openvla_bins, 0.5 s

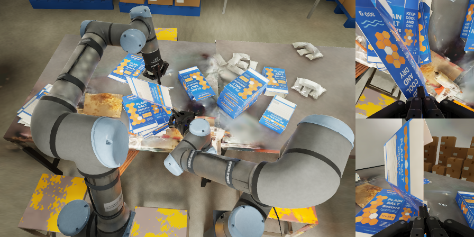R -22 -36 1046, -47 -59 65, 87 -44 23, 2. L -88 -170 978, 16 68 72, 87 -44 23, 1. Camera 1037, 2 -56 -83

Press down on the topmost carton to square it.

128 128 128 128 128 128 1 125 136 134 128 128 128 0
